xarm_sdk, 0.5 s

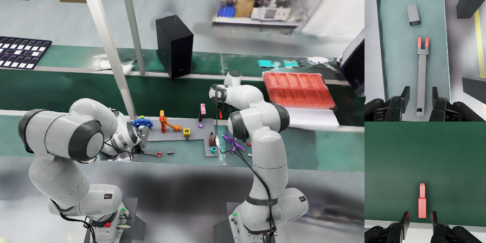R 682 -269 50, 0 0 -100, 6 -100 0, 38. L 355 236 71, -2 -26 -96, -100 8 0, 39. Camera -132 6 1185, 53 0 -85, 4 -100 2
right.set_servo_cartesian([682.2, -269.4, 49.5, -179.8, -0.1, 3.4])
right.set_gripper_position(361)
left.set_servo_cartesian([354.7, 236.1, 71.3, 179.9, -15.4, -94.6])
left.set_gripper_position(366)

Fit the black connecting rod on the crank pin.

right.set_servo_cartesian([682.2, -269.4, 49.5, -179.9, -0.1, 3.5])
left.set_servo_cartesian([355.5, 222.9, 25.0, 179.9, -15.5, -94.5])
left.set_gripper_position(370)
